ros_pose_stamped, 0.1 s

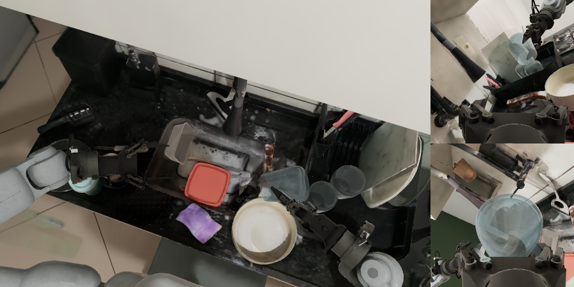R 399 -129 274, 42 90 -15, 37 -32 -87, 82. L 364 169 295, 46 -85 -25, -79 -26 -56, 89. Camera 127 -51 1164, 35 13 -93, 34 -94 0
right_pose: {position: {x: 0.3992, y: -0.1288, z: 0.2740}, orientation: {x: -0.757, y: -0.019, z: -0.292, w: 0.584}}
right_gripper: {position: 0.0818}
left_pose: {position: {x: 0.3644, y: 0.1693, z: 0.2948}, orientation: {x: 0.521, y: -0.593, z: 0.597, w: 0.140}}
left_gripper: {position: 0.0885}

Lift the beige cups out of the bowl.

right_pose: {position: {x: 0.4109, y: -0.1679, z: 0.2646}, orientation: {x: -0.803, y: -0.019, z: -0.351, w: 0.481}}
right_gripper: {position: 0.0496}
left_pose: {position: {x: 0.3668, y: 0.2249, z: 0.2740}, orientation: {x: 0.616, y: -0.571, z: 0.522, w: 0.148}}
left_gripper: {position: 0.0489}
